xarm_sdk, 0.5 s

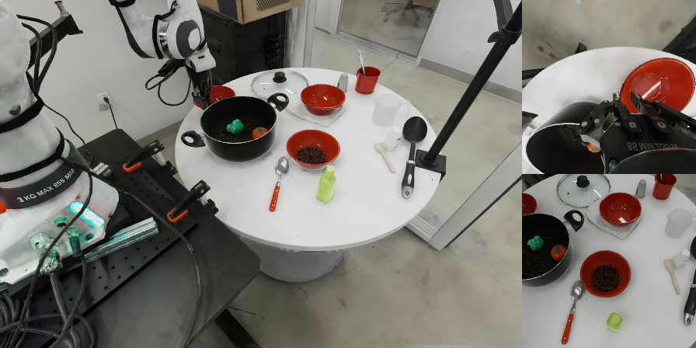R 487 265 65, 0 0 -100, 84 54 0, 31. Camera 54 -466 614, 45 48 -75, 70 -72 -4
arm.set_servo_cartesian([487.2, 265.1, 65.3, -179.9, -0.2, 122.5])
arm.set_gripper_position(303)

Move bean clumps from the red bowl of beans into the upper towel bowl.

arm.set_servo_cartesian([499.1, 215.1, 155.5, -179.9, -0.1, 125.5])
arm.set_gripper_position(304)
